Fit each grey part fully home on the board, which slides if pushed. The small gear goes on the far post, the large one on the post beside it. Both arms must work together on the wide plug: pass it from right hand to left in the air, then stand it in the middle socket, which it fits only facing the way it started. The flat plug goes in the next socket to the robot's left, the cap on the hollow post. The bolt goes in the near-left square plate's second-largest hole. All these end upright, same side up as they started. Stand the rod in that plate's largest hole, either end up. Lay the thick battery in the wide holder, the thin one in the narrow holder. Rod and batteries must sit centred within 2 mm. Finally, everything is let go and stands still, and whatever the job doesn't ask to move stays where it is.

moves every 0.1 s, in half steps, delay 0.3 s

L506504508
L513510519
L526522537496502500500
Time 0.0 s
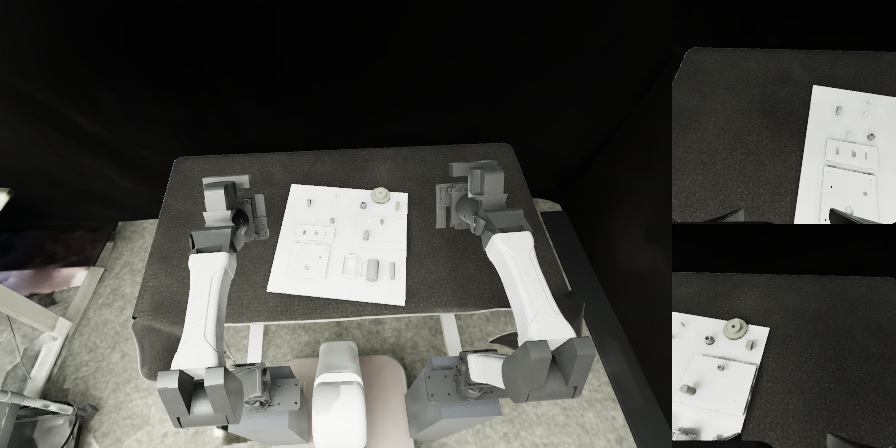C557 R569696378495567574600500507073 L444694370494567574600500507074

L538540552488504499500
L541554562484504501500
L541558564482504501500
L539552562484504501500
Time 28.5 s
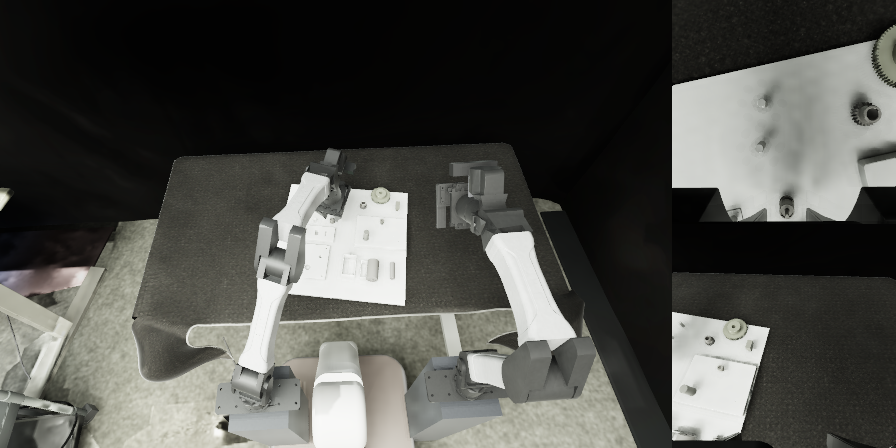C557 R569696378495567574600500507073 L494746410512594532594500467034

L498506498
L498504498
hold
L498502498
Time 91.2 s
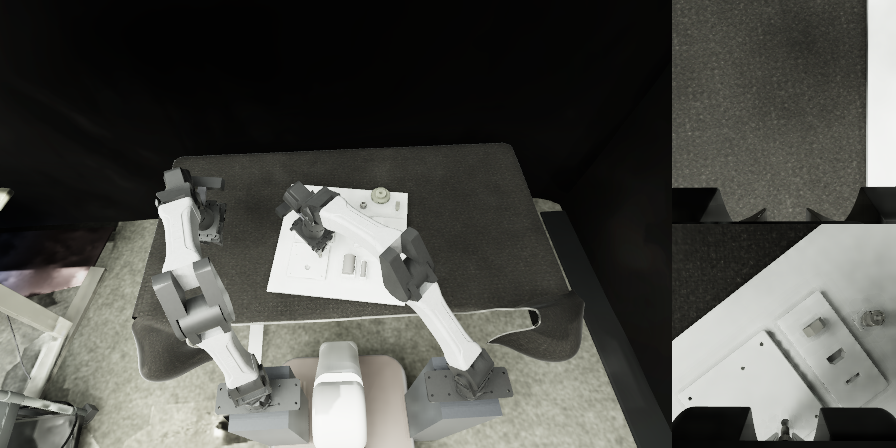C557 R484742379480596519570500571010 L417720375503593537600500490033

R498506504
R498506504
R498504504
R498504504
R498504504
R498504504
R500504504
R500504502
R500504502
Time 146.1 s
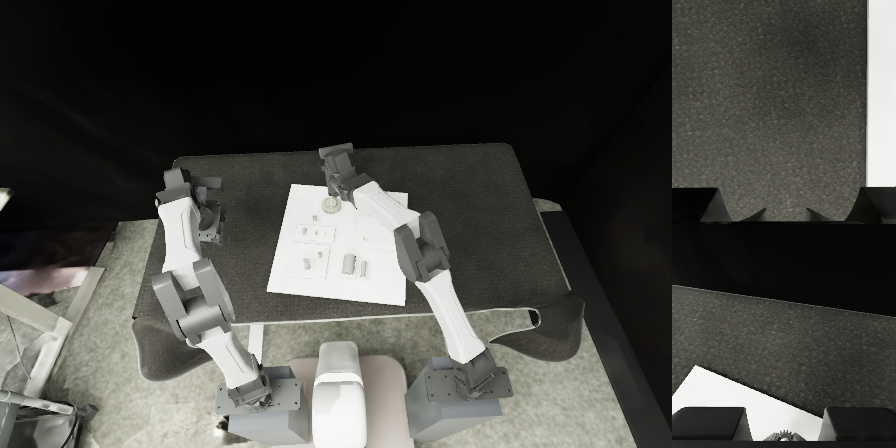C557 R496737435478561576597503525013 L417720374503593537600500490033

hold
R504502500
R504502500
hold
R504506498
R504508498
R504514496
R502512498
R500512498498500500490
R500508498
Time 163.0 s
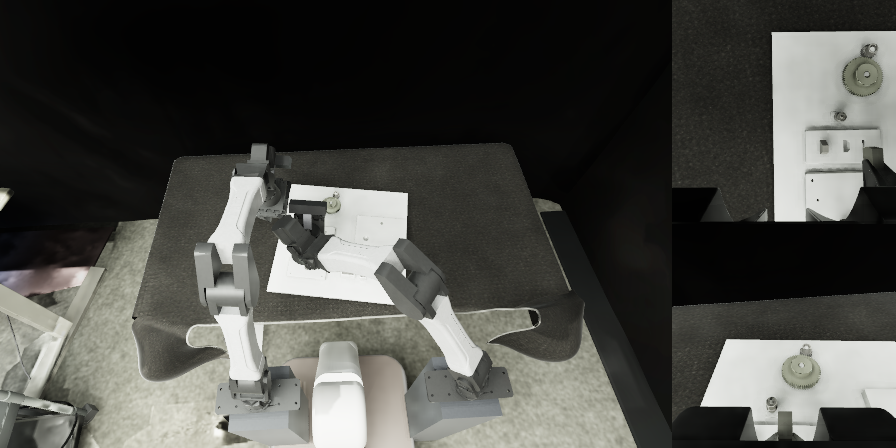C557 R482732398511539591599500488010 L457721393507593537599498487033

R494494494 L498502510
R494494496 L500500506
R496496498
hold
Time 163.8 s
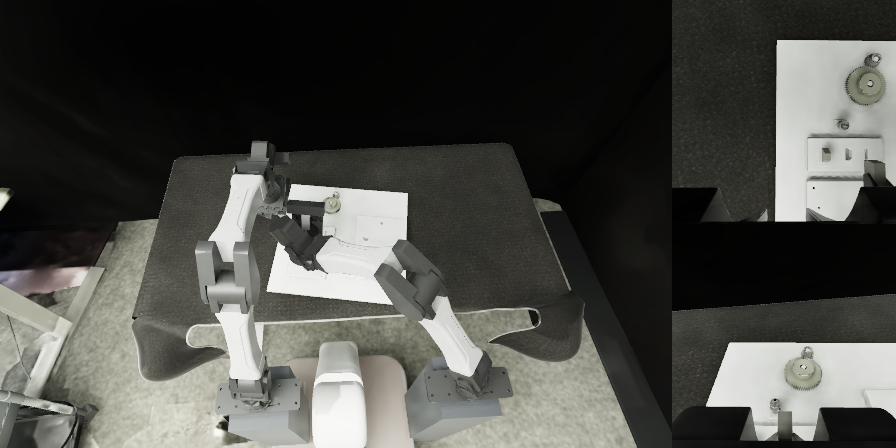C557 R481731397511538592599500488010 L456721395505592538599499489033

hold
L506500510
L509500520
L527504529
L545506532
L569510527496502502500
L581510518
L562508507
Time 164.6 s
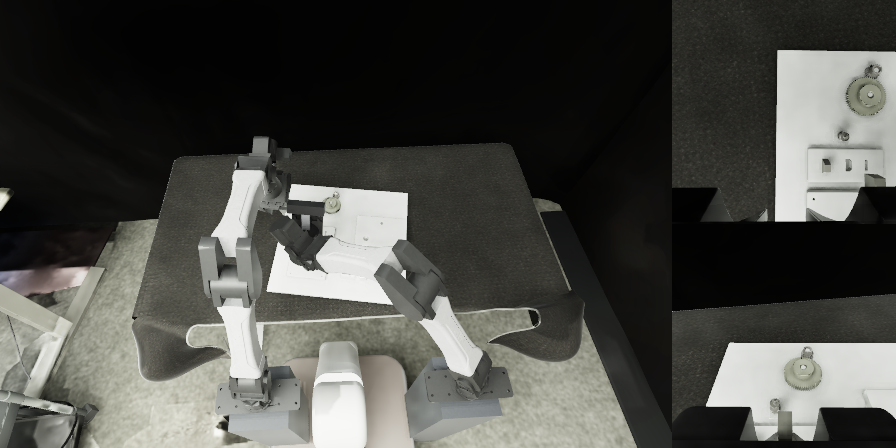C557 R481731397511538592599500488010 L459721400505592539599499489033

L552506498
L542504494496498500500
L542506494
L536506494
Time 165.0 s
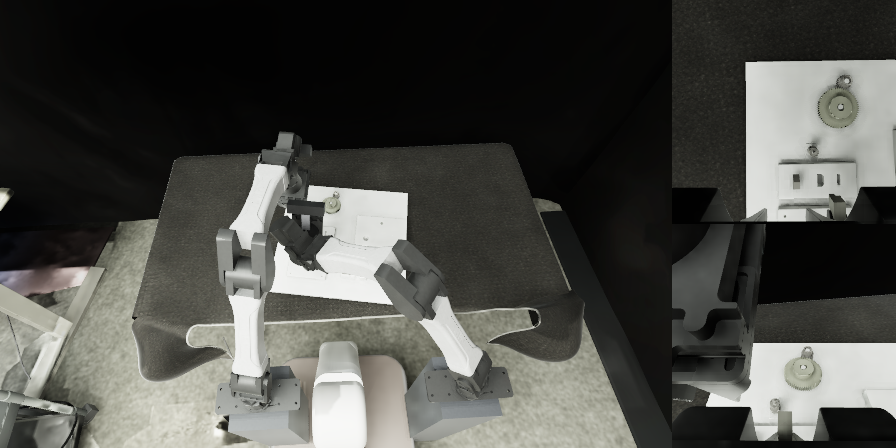C557 R481731397511538592599500488010 L470722403506592538599499486033

L532508491
L526506491
L524504491
L524504491
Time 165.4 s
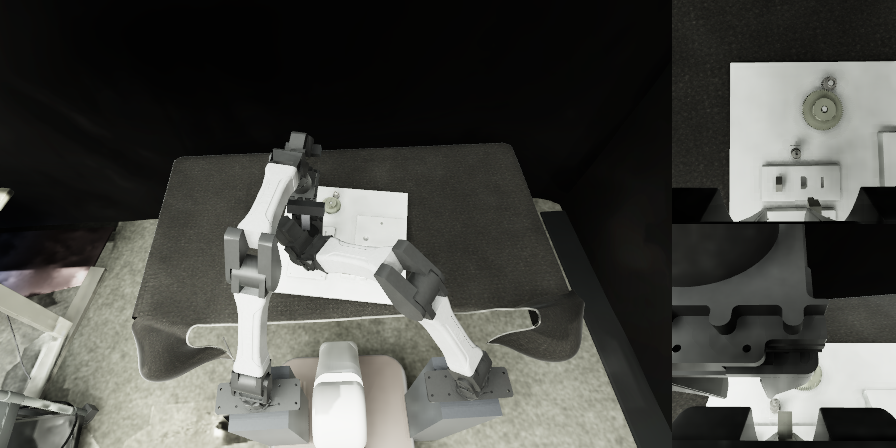C557 R481731397511538592599500488010 L476722403506592538599499487033

L522504491
L520506491
L521506489
L516506491
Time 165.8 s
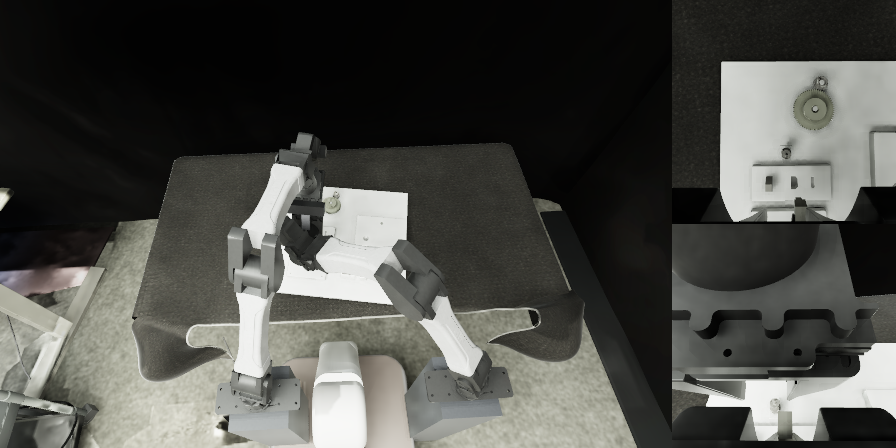C557 R481731397511538592599500488010 L479723402506592538599499487033

L512506491
L508506492
L504506492
L504506492
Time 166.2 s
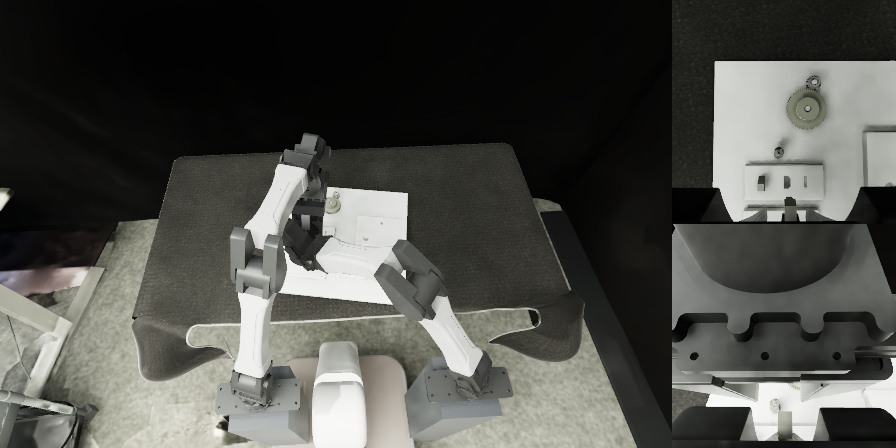C557 R481731397511538592599500488010 L482723402505592538599499488033

L504506492
L504506494
L502506494
L500506494
L500506496
L500506496
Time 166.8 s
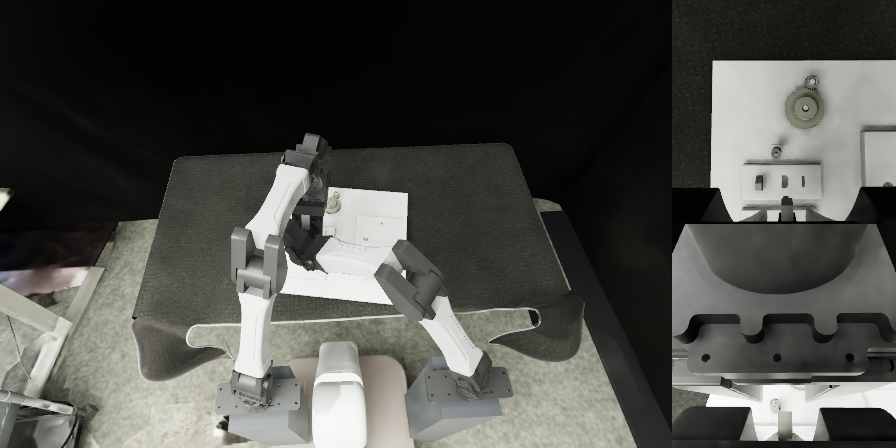C557 R481731397511538592599500488010 L482723402505592538599499487033

L498506496
L498504496
L498506496
L498506496
L498504498
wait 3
L500504500
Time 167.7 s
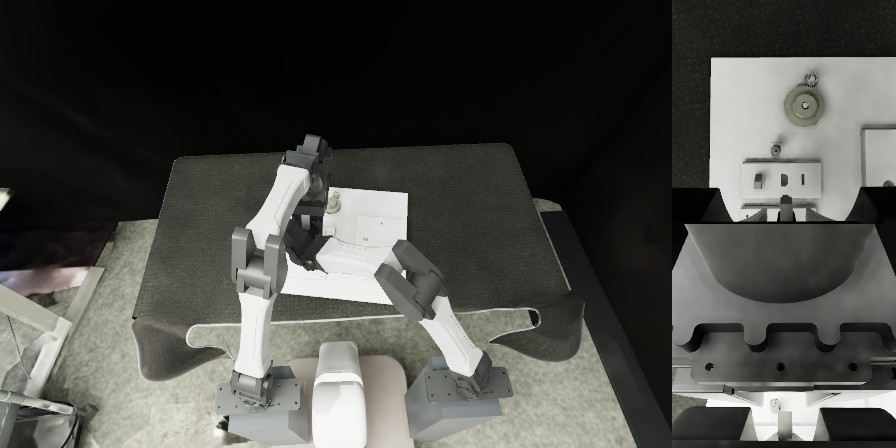C557 R481731397511538592599500488010 L482723401505593537599499487033

L500508498500500498500
L500518496498498498500
L502518498498498498500
L504508504
L504508506500500496500
L504512504
L504516504498500498500
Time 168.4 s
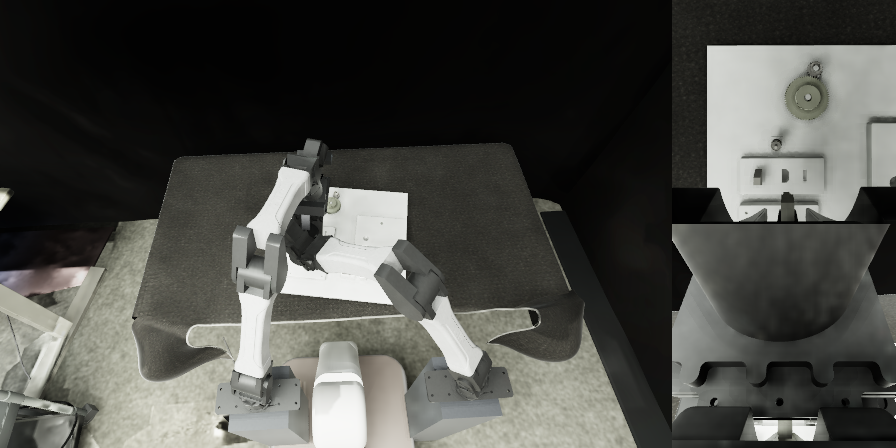C557 R481731397511538592599500488010 L482726399504594534599500488033

L502518502
L504518504498500498500
L504512504
L504508506
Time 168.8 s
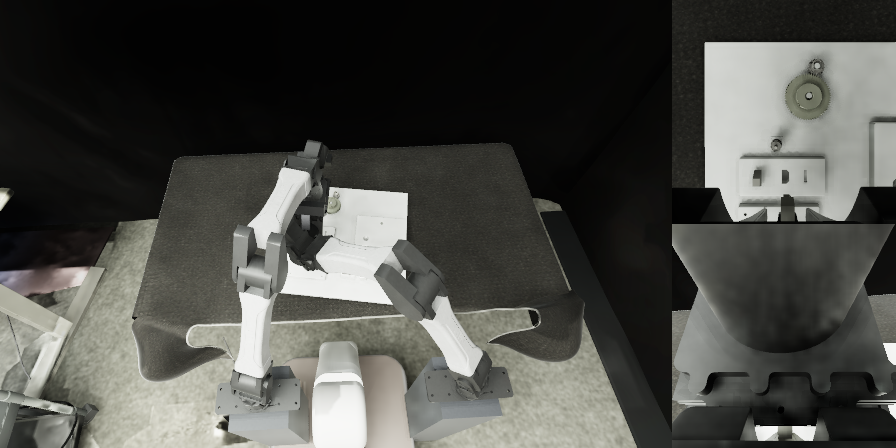C557 R481731397511538592599500488010 L482728399504594533599500488033

L504504506
L504502506
L504500506
L504498506
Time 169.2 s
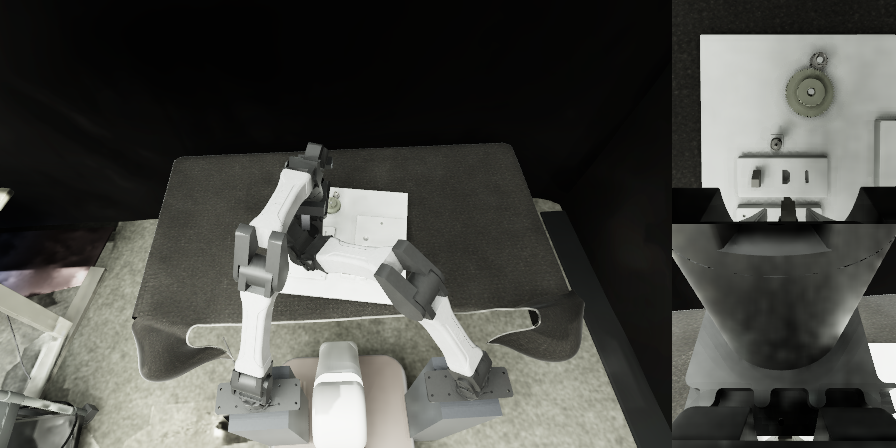C557 R481731397511538592599500488010 L482731399503595531599500488033

L504498506
L504498506
L504496504
L502494504
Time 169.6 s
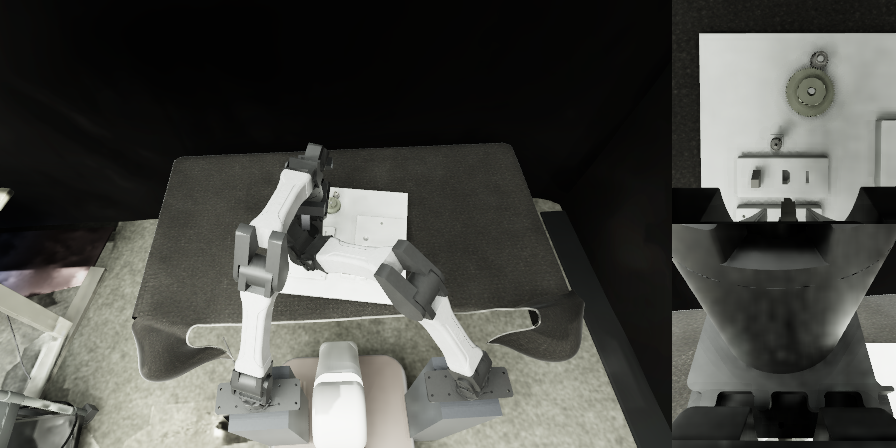C557 R481731397511538592599500488010 L482731399503595531599500488033

L502496504
L502496504
L500496502
L500496502
L500496502
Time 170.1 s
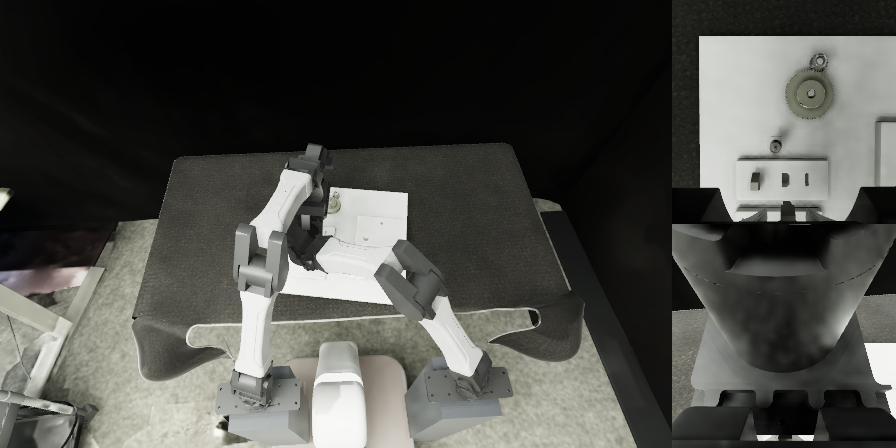C557 R481731397511538592599500488010 L482731399504595532599500488033

L500496500
L500496502
hold
L500496502
hold
L500496502500500500467
L500496500500500500467
L500496502500500500483
L500496500500500500491
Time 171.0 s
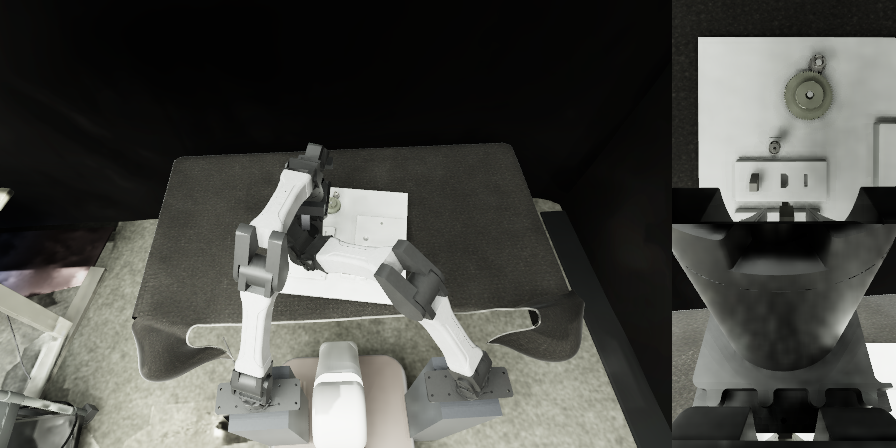C557 R481731397511538592599500488010 L482731399504595532599500488018

L500496502500500500491
L500496502500500500491
L500496502
hold
hold
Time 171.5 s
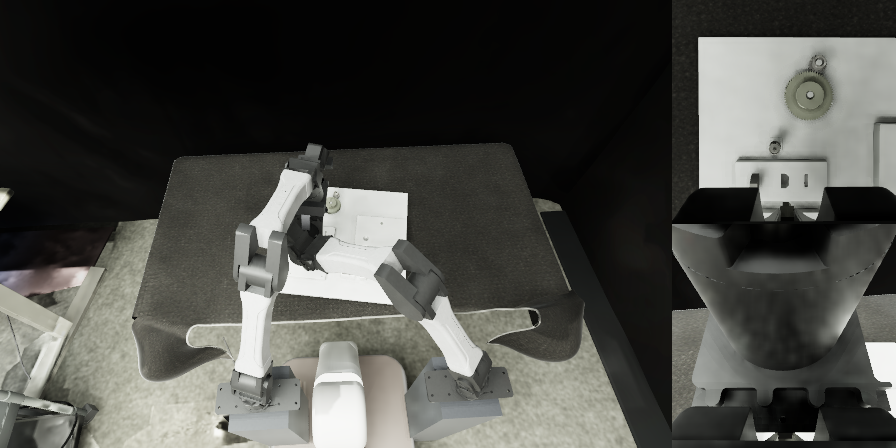C557 R481731397511538592599500488010 L482731399504595532599500488009

hold
R500500500500500500515
R500500500500500500515
R500502500500500500514
hold
L500504498
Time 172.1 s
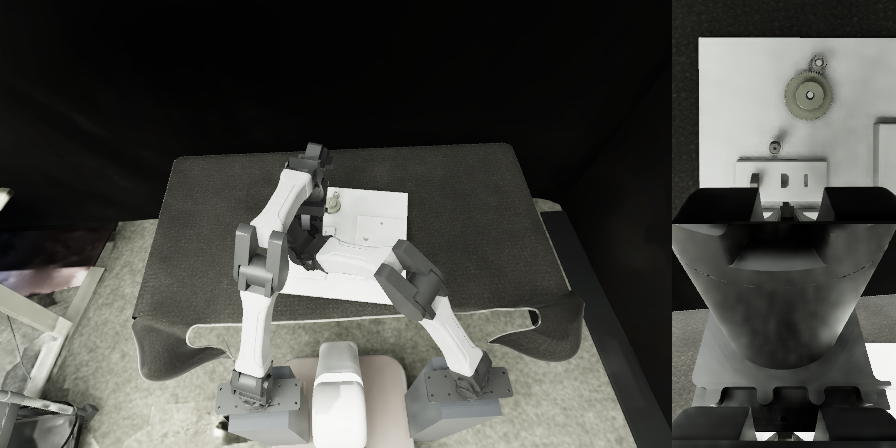C557 R482731397512537592599500487018 L482731399504595532599500488009

L500504498
L500504498
L498504498
R500498490 L498504498
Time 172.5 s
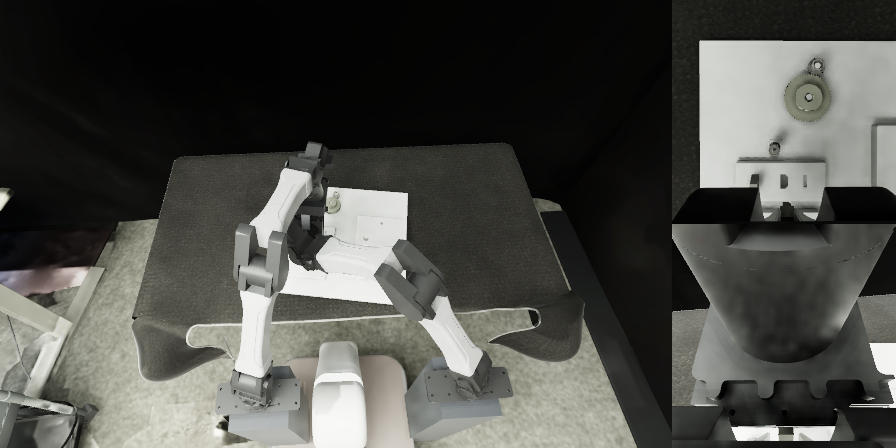C557 R481731397511538592599500488024 L482730400504595532599499488009

R499494480 L498504498
R496486460 L500504498
R495478440 L500504498
R511462426500500502500 L500504498
R530442421498500506500 L498504498
R532432447502502510500 L498504498
R544424466503502512500 L498504498
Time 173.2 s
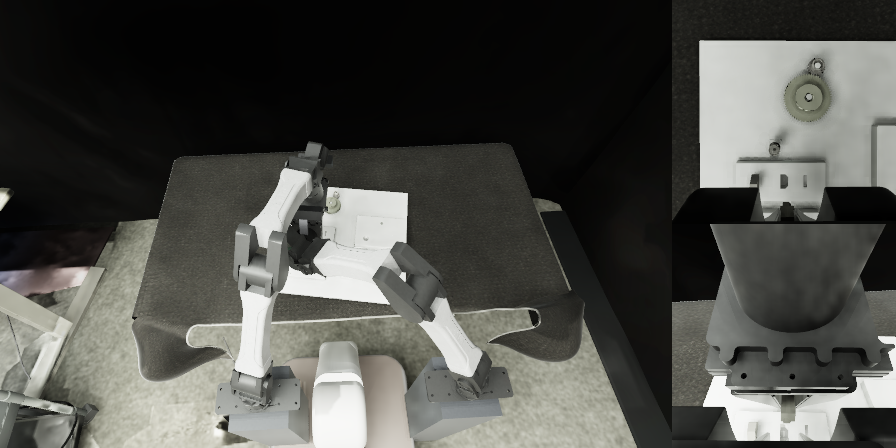C557 R481733392511540591599497489024 L482730400504595532599499488009

R562434467500500508500 L500504498
R574448461494498504500 L498504498
R580452466492496506500 L498496498
R585452474490494508500 L500486498502500498491
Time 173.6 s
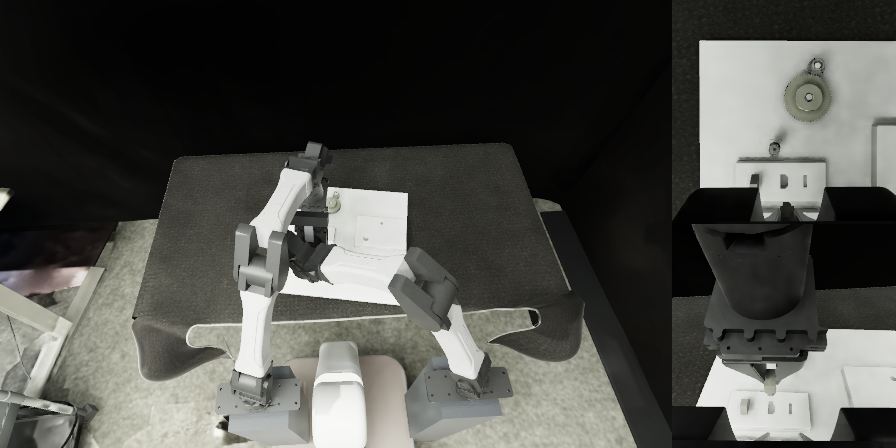C557 R486727384510542590599498489024 L482730400504595532599499488009

R589456478488494505500 L500480498
R589460478488492501510 L500490502506502492491
R587466476486490499510 L500498506511502486491
R587472476484488499506 L500502506515502485491
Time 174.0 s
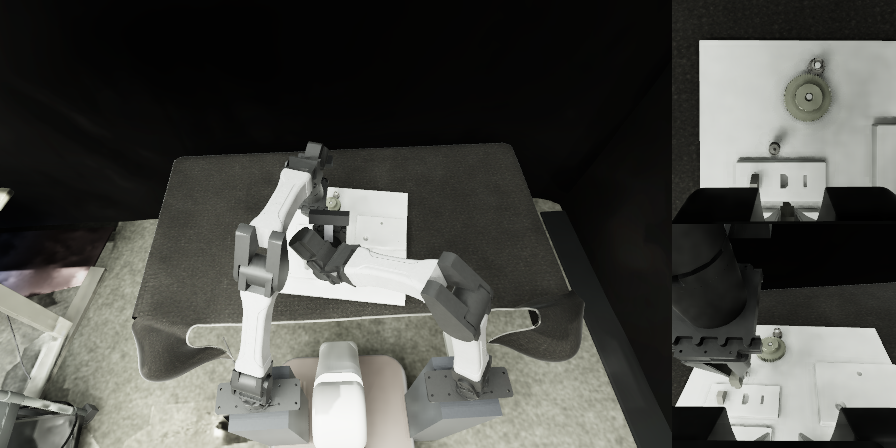C557 R497721379508546588600500491024 L482730400504595532599499488009

R587474478484488499504 L494502506517502483491
R587474478484488499500 L496500508521502483491
R585476476486486499500 L496502506519502483491
R585478478486486499505 L498500500515504487491
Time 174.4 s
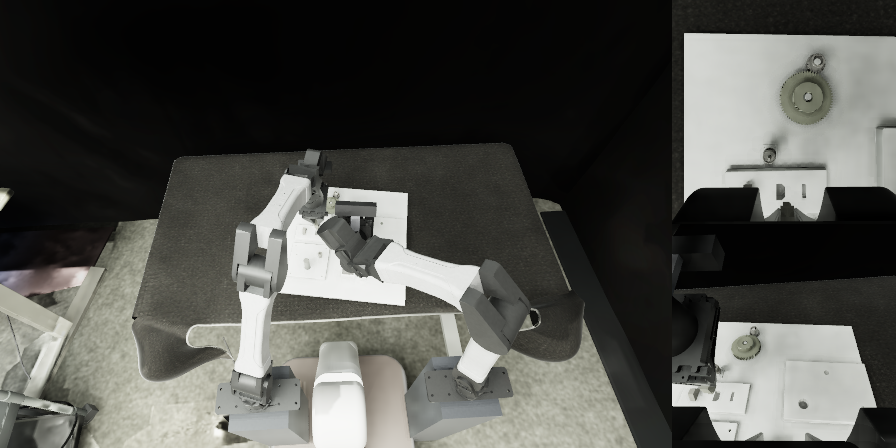C557 R511716377506553585600500492036 L483737400509594534599495488009

R587482478484484497505 L498494500510504490491
R585484478484484497500 L498486504510502492491
R583486478486484497500 L500476506510502494491
R583488476486484497500 L498476504508502496491
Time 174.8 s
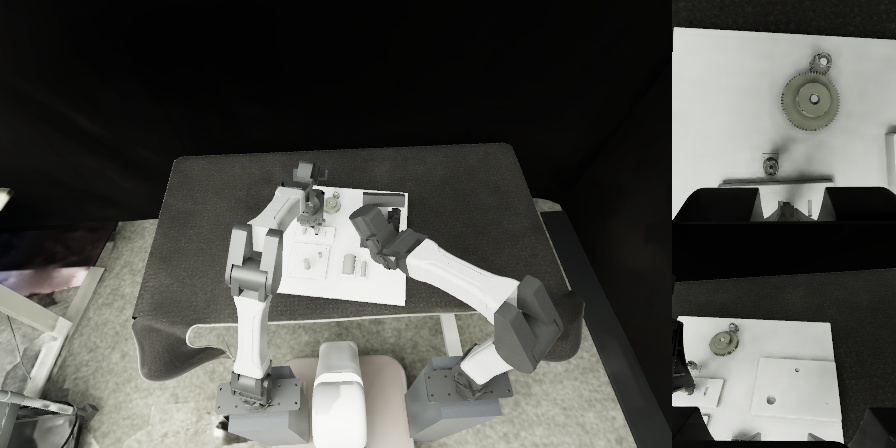C557 R526712376504559581600501494041 L482744401515591540599489488009

R581488478486484497500 L498476504506502498491
R581492478488484497500 L498476504506502498491
R575492479490484500500 L498476504506502498491
R567494479492484500500 L498476504506502498491
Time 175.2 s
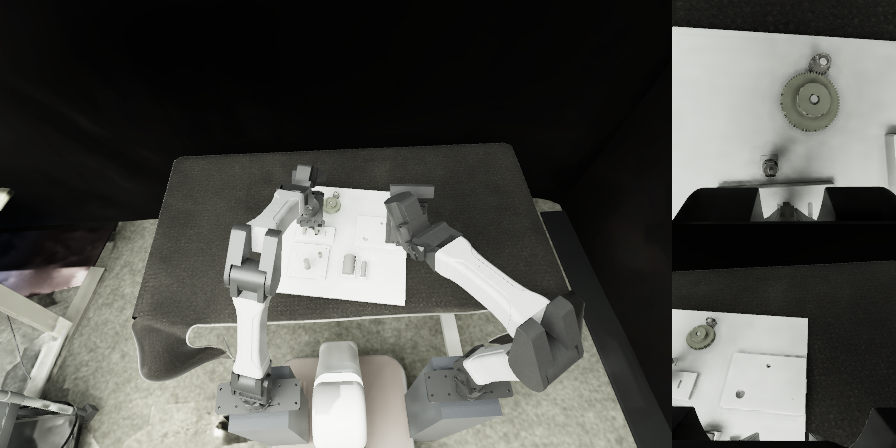C557 R542708375502566575600501497043 L483744401517590541598487487009

R545498478494484498500 L498476504506502498491
R533502479496486498500 L498476504506502498491
R531504479496488498500 L498480506
R533504478496490498500 L498490504
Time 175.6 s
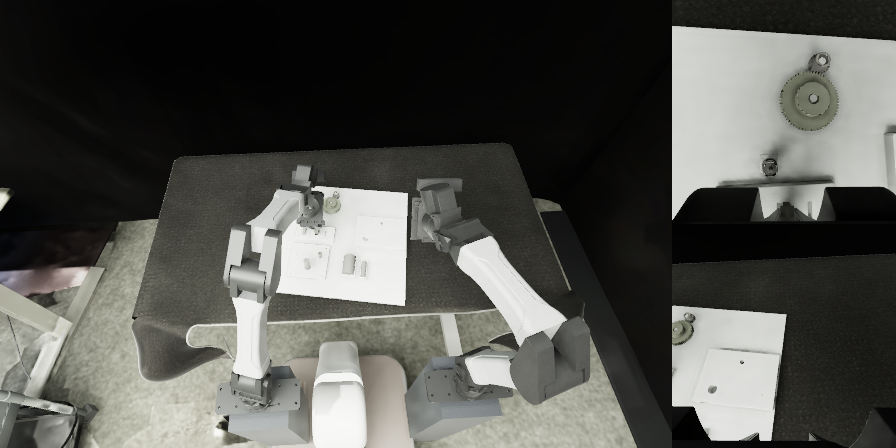C557 R554707375501569573600501498043 L483744401517590541598487487009

R533504479498492496500
R525504479500492498500
R517504481500494498500
R515506483
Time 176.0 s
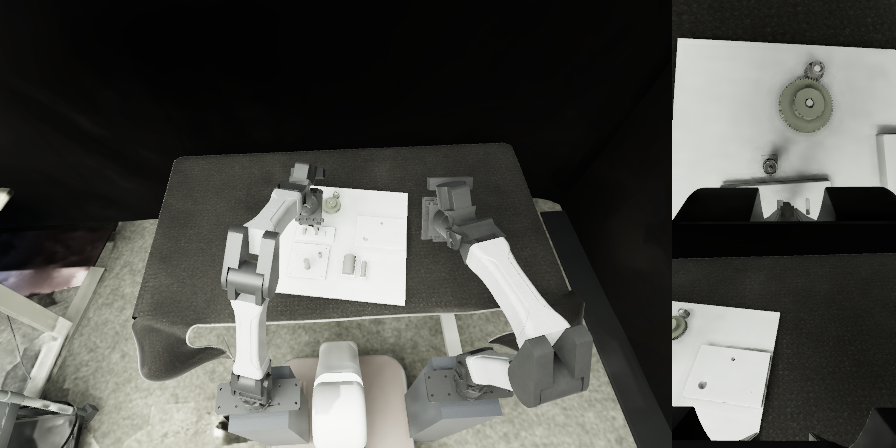C557 R560706375498570572600501501043 L482741401518588543598487486009

R517506485
R521510485
R519508485
R513504485
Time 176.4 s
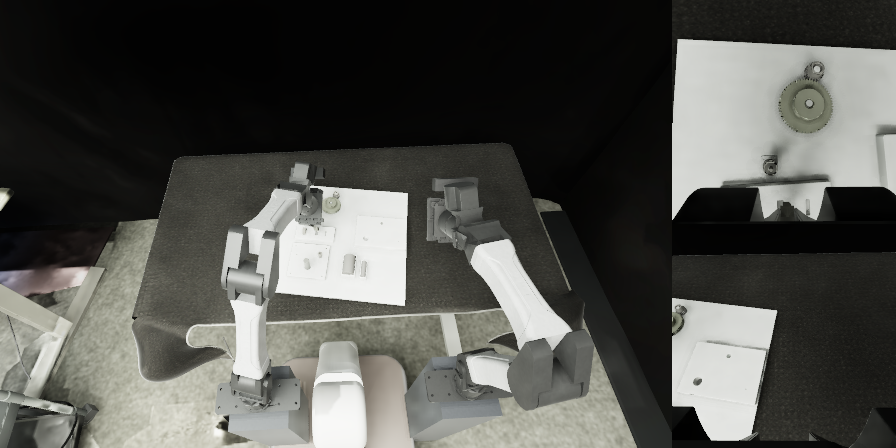C557 R562707374497570571600501502043 L482741401518588543598487486009

R507502486
R505500486
R505500486
R505500486
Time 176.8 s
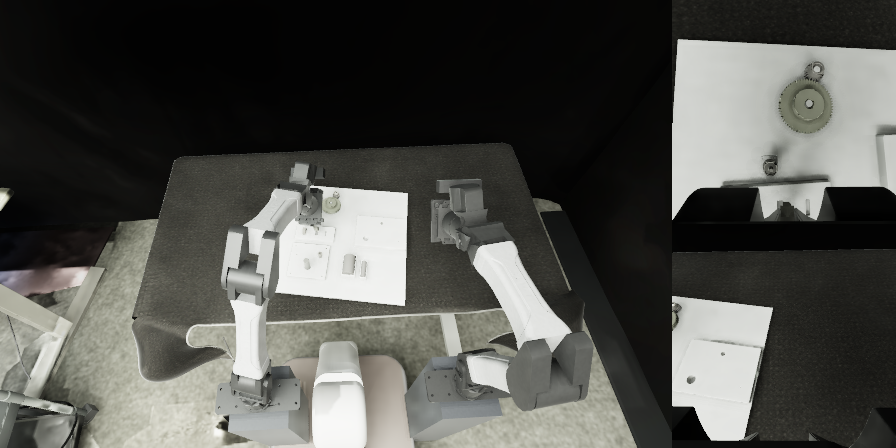C557 R564708374497571571600501503043 L482741401518588543598487486009

R505500486
R504498490
R504500494
R502502496
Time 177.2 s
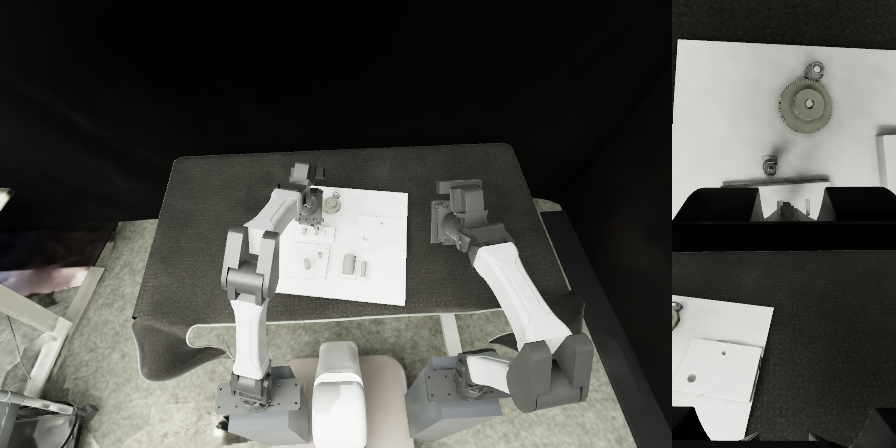C557 R564708374497570571600501503043 L482741401518588543598487486009

R500502498
hold
hold
hold
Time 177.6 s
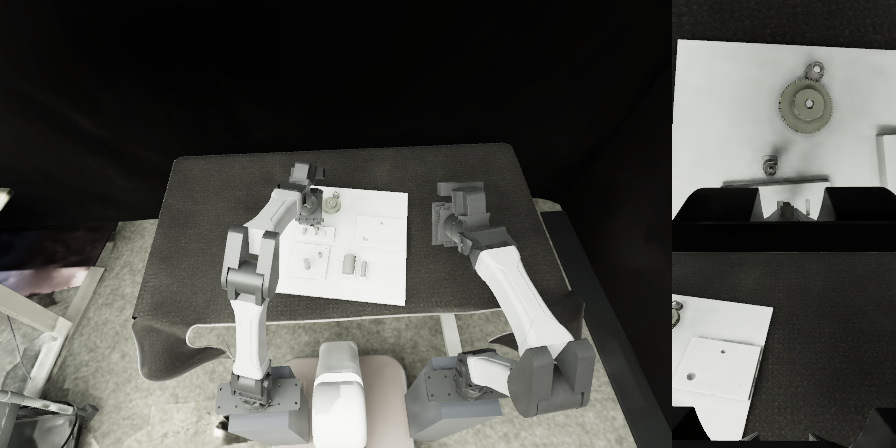C557 R564708373497570572600501504043 L482741401518588543598487486009

L500506500502498502491
L498510500
L498514496
L498514496498498504491
L498512496
L500512496
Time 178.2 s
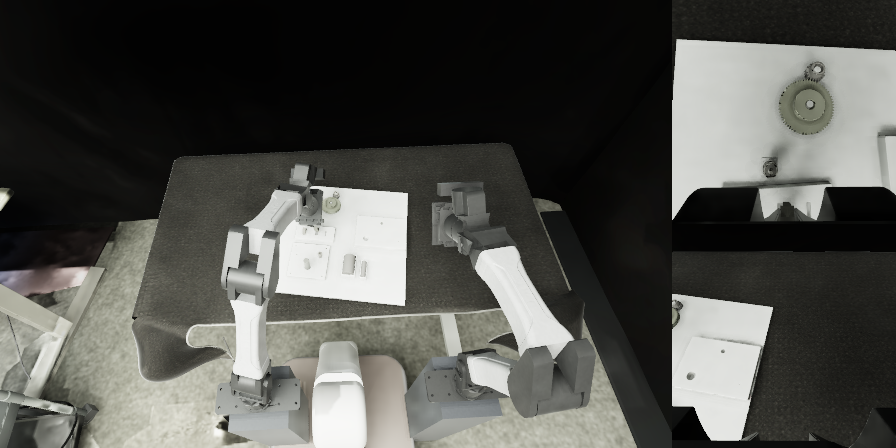C557 R564708373497570572600500504043 L482742401519588544598486486009

L500514496
L500514496496498504491
L500512498
L500510498
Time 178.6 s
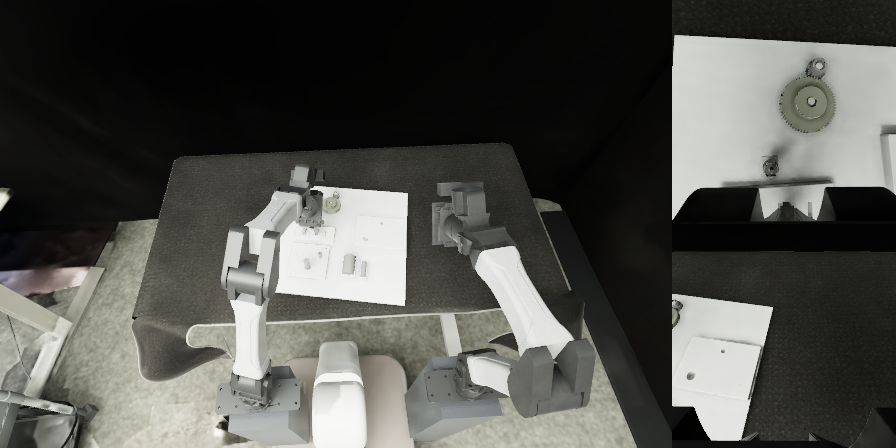C557 R564708373497570572600500504043 L482743401518588544598486486009

L500510498
L500510498
L500510498
L500510498
L500508500
L502508500
L502504502
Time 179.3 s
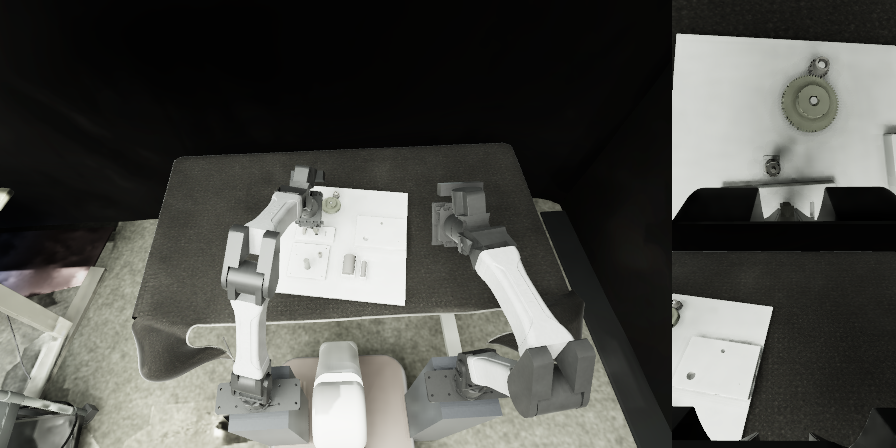C557 R564708373497570571600500504043 L482744401517588544598487486009

L502498506
L502496506
L502496506
L502496504
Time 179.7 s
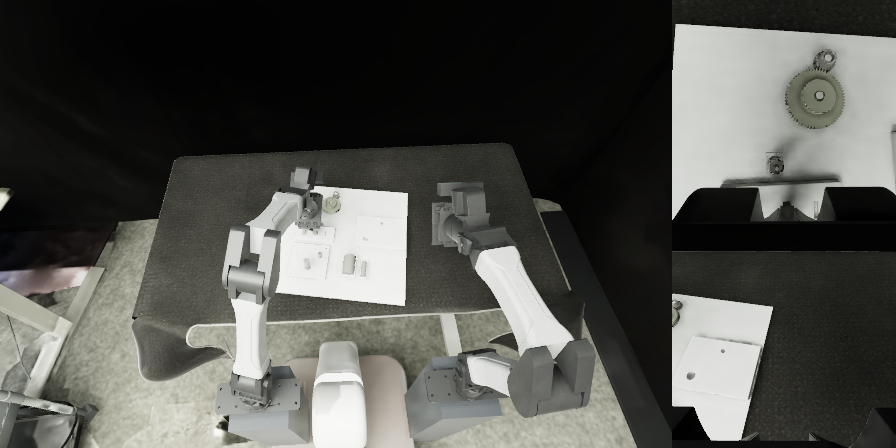C557 R564708373497570571600500504043 L481745400516589542598488487009

L502496504
L502496504
L502496504
L502496504
L502496504
L506500502
L510504500500502500491
L514504511502504504491
L515504519504506506491
L515502521506506506491
L515502519504504506491
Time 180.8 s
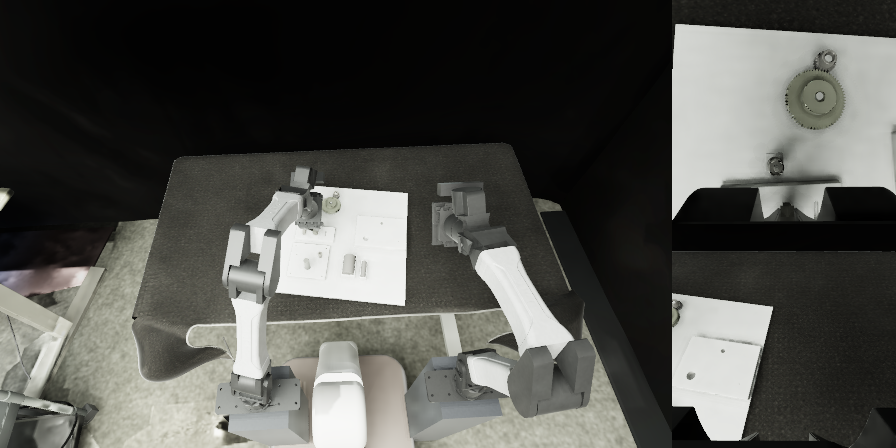C557 R564708373497570571600500504043 L481745400516589542599488487009

L513500517502504508491
L511502513502502510491
L510504510502502510491
L506504506500502510491
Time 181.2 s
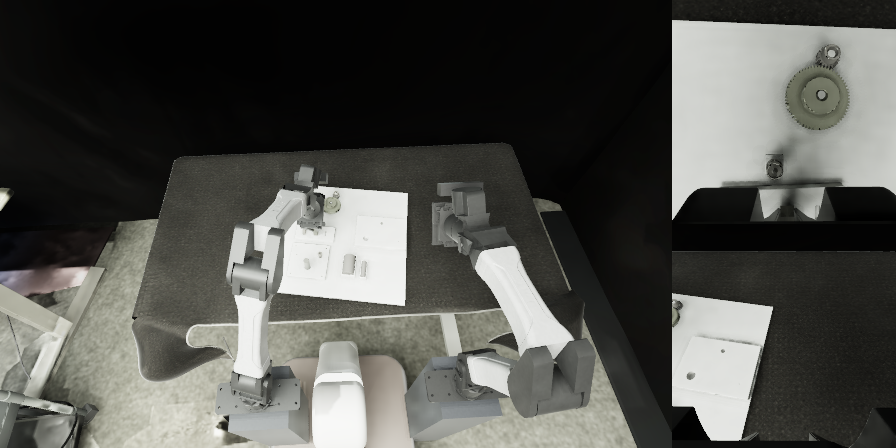C557 R564708373497570571600500504043 L482747401512591539599492487009

L502506502500502508491
L498506500500500506491
L498506500
L498506500
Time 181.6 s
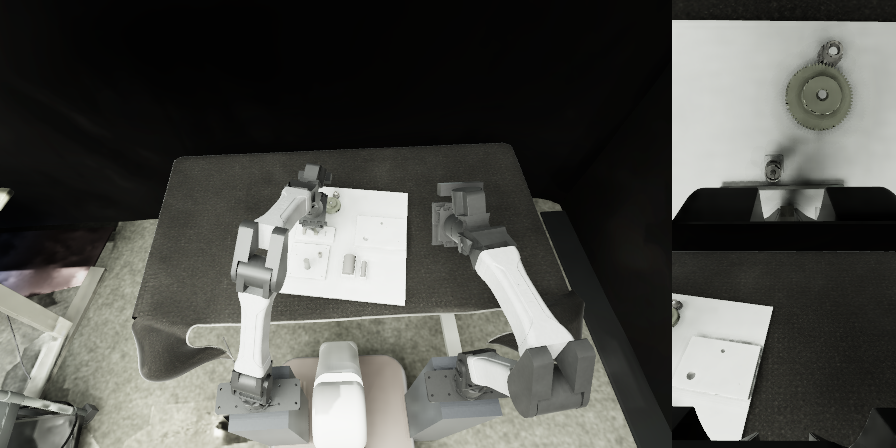C557 R564708373497570571600500504043 L482747401507593537599498487009

L500506500
L498506500
L498506500
L498506500
L498506500
L498506500
L498506500
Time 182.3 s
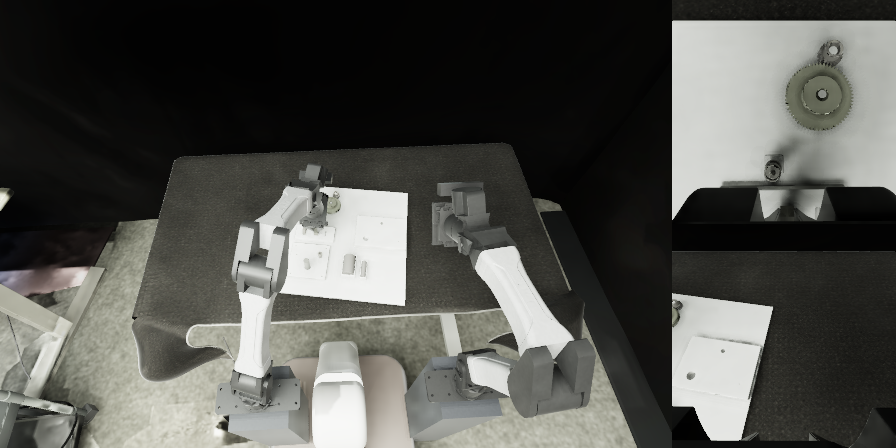C557 R564708373497570571600500504043 L482747401506593537599499487009

L498506500
L498504500
L498506498
L498506498
L500504498
L498502498
L498500498500502500514
L500498498498502500506
L498500498498502500522
L500496494498502500511
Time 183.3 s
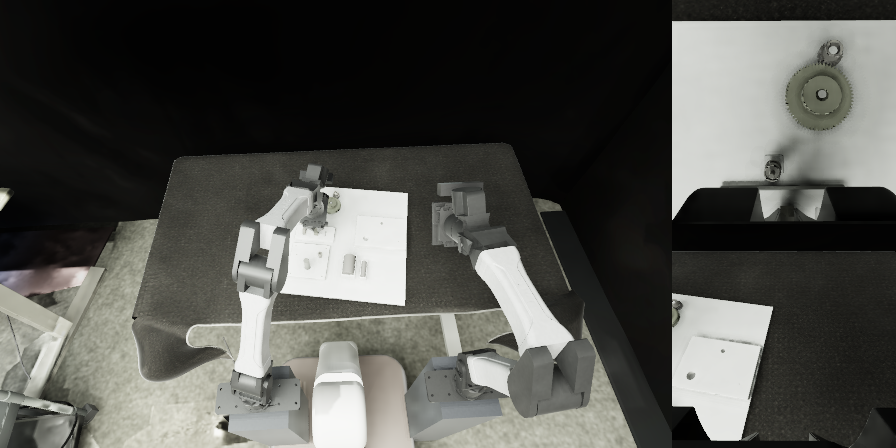C557 R564708373497570571600500504043 L482747401505593537599500487009

L502496494498500498511
L512498491496502494500
L512498491496502494500
L510496492498500494500
